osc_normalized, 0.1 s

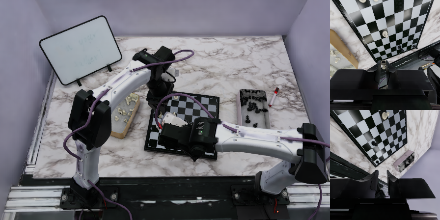R 157 -83 157, 55 -5 -83, 72 -48 50, 29. L 287 41 121, -3 -28 -96, -36 -89 27, 17. Camera -169 45 953, 48 -1 -88, -2 -100 1

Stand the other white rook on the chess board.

[-0.012, 0.074, 0.006, -0.075, -0.045, 0.071, 0.36, 0.002, -0.029, -0.003, -0.010, 0.022, 0.011, 1.00]
